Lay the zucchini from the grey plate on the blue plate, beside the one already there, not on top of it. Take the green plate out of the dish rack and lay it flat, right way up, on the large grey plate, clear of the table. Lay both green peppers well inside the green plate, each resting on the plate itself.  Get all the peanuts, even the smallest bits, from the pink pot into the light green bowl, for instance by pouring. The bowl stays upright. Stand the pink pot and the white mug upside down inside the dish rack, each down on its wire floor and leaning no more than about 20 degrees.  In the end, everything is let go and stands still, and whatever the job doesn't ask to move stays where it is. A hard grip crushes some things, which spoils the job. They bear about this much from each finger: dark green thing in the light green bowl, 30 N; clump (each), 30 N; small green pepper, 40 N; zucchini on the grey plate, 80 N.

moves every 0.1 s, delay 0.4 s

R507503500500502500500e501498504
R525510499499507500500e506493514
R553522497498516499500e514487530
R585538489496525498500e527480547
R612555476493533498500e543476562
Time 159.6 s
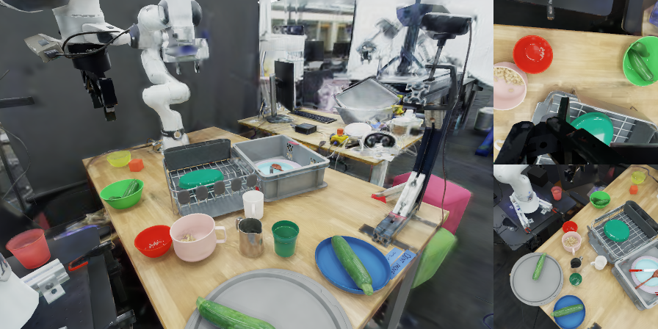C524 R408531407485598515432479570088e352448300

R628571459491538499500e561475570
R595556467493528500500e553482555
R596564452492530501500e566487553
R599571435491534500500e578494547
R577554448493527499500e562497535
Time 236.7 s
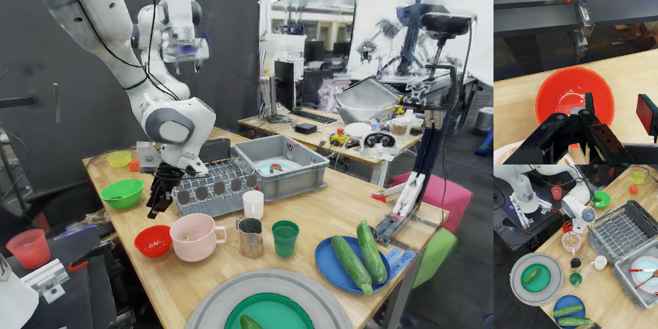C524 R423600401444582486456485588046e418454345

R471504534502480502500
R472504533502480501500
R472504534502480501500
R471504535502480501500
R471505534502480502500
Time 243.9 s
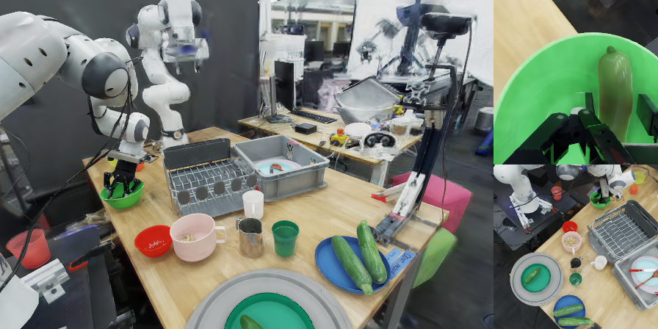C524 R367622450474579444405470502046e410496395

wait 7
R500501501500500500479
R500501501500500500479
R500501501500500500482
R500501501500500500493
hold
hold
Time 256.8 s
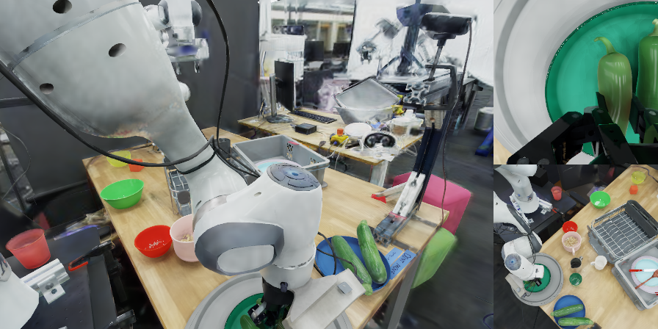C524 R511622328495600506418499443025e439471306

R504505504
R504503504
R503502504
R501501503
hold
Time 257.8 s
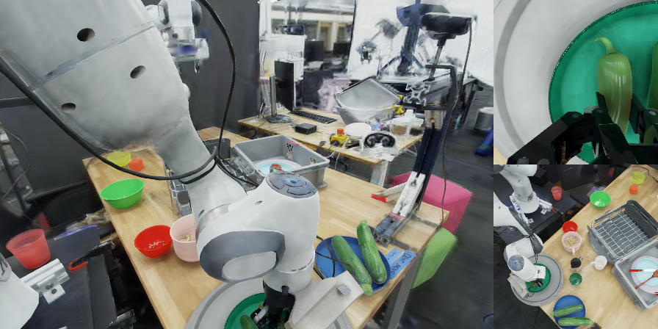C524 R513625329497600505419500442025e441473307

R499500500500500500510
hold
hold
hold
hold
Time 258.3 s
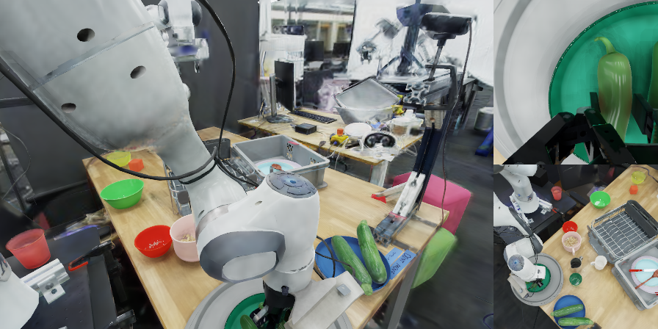C524 R513625329497600505419500442037e441473306

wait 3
R499476500
R499452500
R496446513503504501500
R489447525505507503500
R482456534507509505500
R478466541509511506500
R478473544510512506500
R478476543510512506500
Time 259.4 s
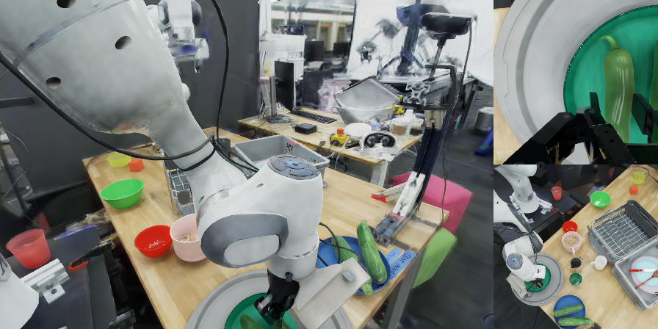C524 R516615332499600507417503444037e438469307

R479480543510512506500
R481482544510513506500
R482484545511513506500
R483486545511513505500
R485489546511513504500
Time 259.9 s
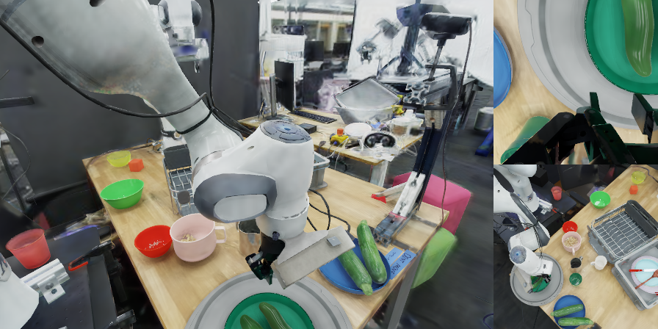C524 R512608348497598517411506455037e434464308

R486492547511513504500
R487494548512514504500
R488495549513514504500
R489495549513514504500
R489494549513514504500
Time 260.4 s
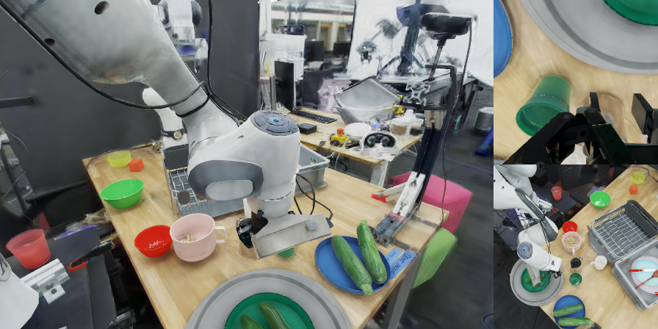C524 R507604367496595530404505471037e433464310

R490493549513514504500
R491492546512513503500
R493493534509510503500
R494492528508508503500
R495492524507507502500
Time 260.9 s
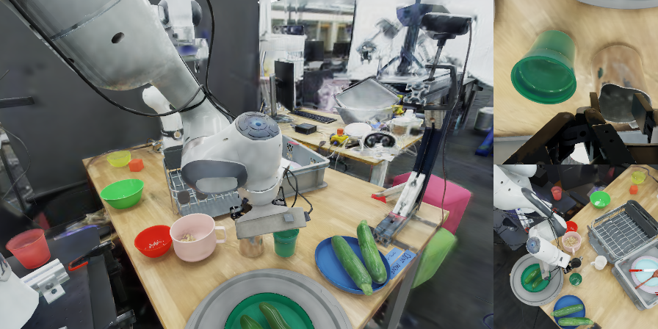C524 R503603386499590543401504488037e436466310

R495491523507507502500
R495492521506506502500
R495493518505505502500
R496493514505505502500
R497494513504504502500
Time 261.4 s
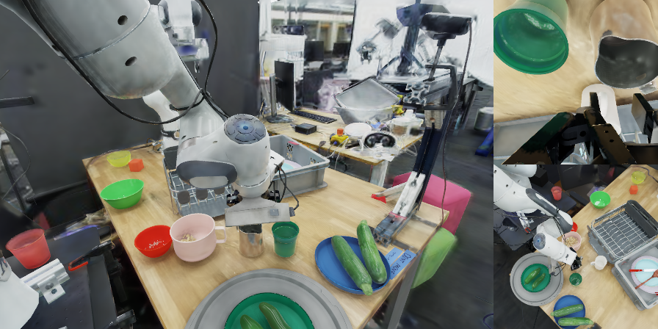C524 R501602397502586551400503499037e438469310

R497494512504504501500
R497494512504504501500
R496494512504503501500
R496494509503502501500
R497495506502502501500
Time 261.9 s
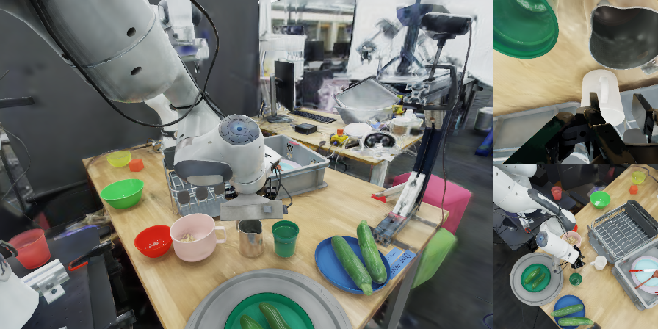C524 R500601402503584554400501504037e440470310

R498495503
R498495502
R498495502
R498495502
R498496501
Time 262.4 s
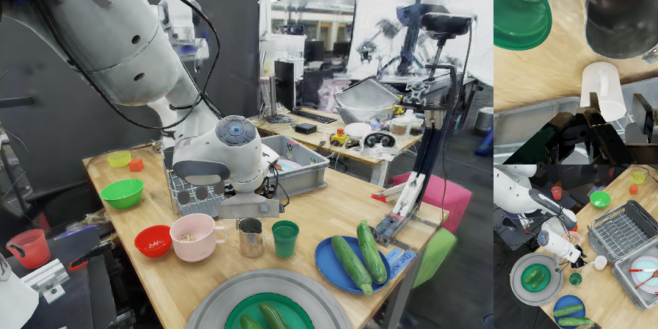C524 R500600405504583556400501506037e440471310

R499497500
R499498498
R500498497
R500499497
R500499497
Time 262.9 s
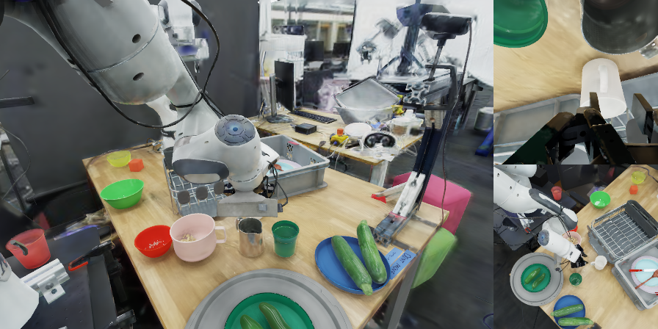C524 R499600406504582557400499508037e440471310

R499499498
hold
hold
hold
hold
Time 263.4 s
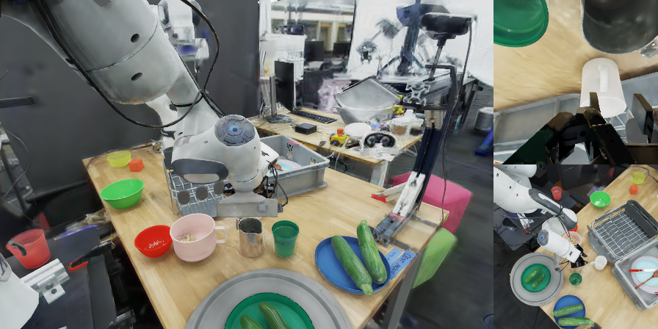C524 R499599406504582557400500507037e440471309

R502513507500497500500
R504526515500495501500
R506536522500493501500
R508536523501493501500
R508536524501495501500
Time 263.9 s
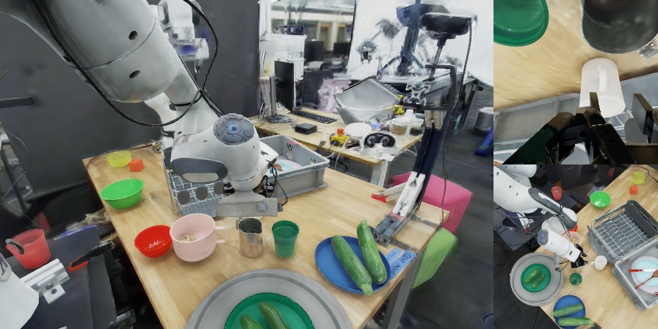C524 R499599405504582557400501507037e441471310

R508534521501496501500
R508532518
R508529516
R507526514
R507524512
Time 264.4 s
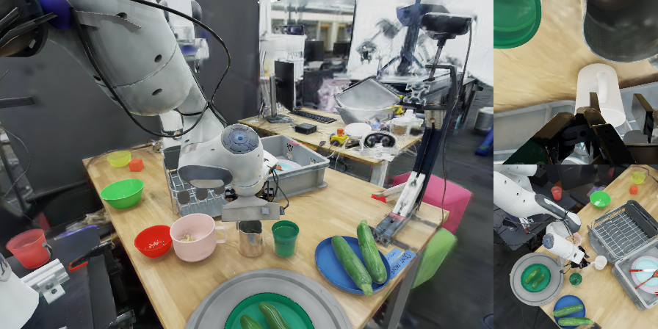C524 R499607411501583556400500501037e445476314

R507523511
R507522511
R507522511
R506522510
R506519509
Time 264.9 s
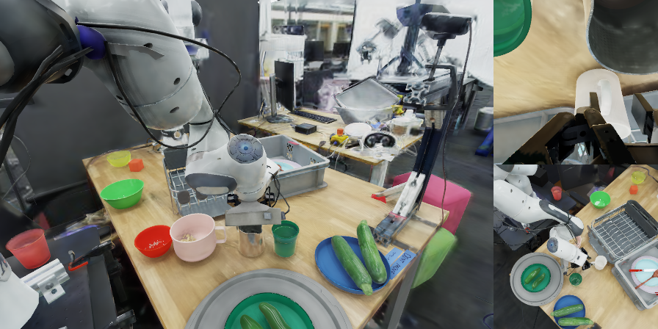C524 R499613414499582557400499500037e448481317

R506517507
R506515506
R506514505
R505514505
R504513505
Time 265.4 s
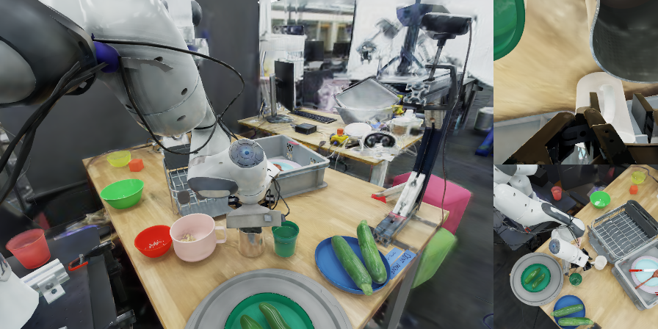C524 R499615415499582557400499500037e450484318

R502509504
R502504503
hold
R501498500
R500497499
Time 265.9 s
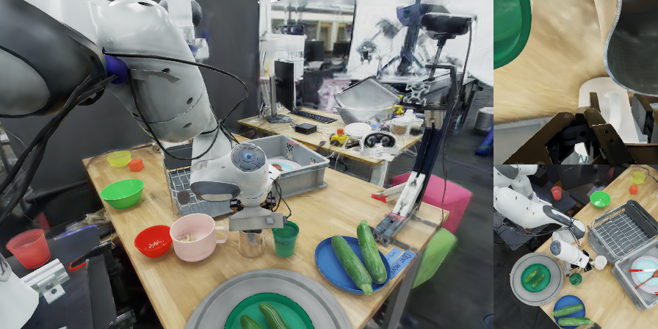C524 R500619416499582557400500499037e451486319

R499497499
R498498499
R498498499
R498498499
R498498498
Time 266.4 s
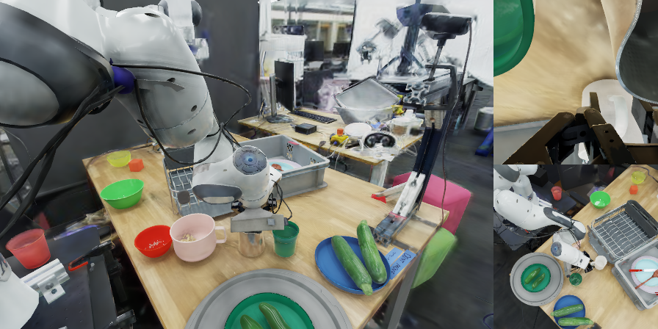C524 R501619417500582557400500499037e452488319

R498498498
R498498498
R498498498
R498498498
R497499499
R497499499
R498500499
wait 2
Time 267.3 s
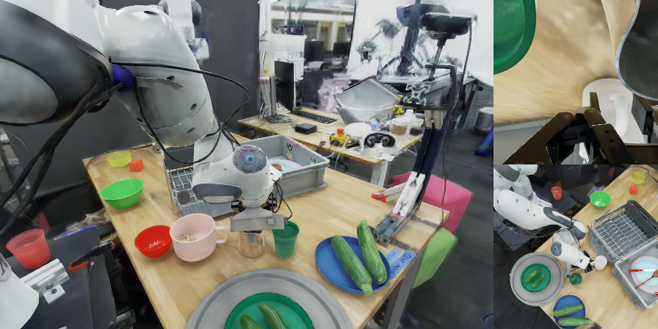C524 R501619417500582557400500500037e452488319

hold
hold
R500500500501500500463
R500500500501500500463
R500500500501500500466
R500500500501500500476
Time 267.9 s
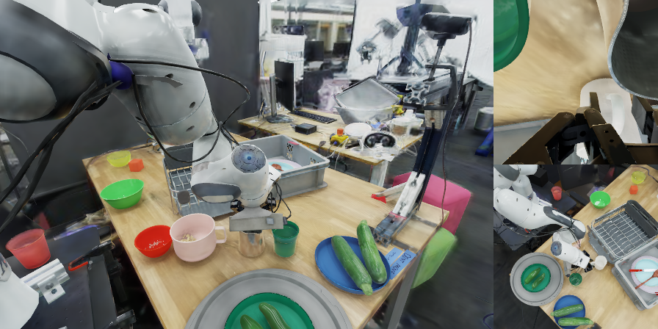C524 R501619417500582557400500499037e452487319

R500500500501500500487
R500500500501500500495
R500500501501500500495
R500500501501500500495
hold
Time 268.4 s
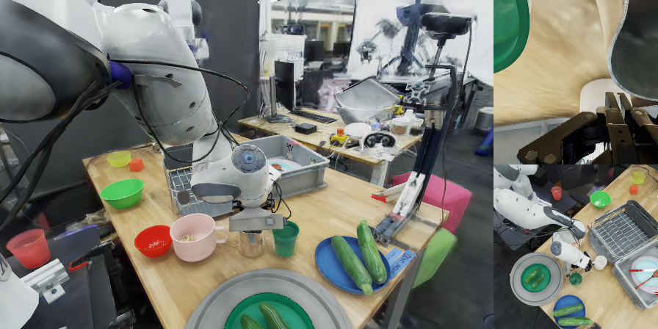C524 R501619417500582557400500500006e452487319

R500500502
R501500502
R501501502
R501501501
R501501501
